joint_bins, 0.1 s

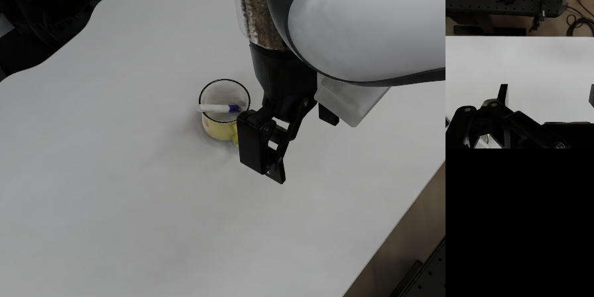R joints 7 -17 10 -126 11 95 12, 368 160 455, -28 7 -96, -2 100 8, 89. Camera 263 403 965, 30 -33 -90, -75 -67 0

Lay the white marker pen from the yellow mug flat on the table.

127 131 126 127 126 135 117 255
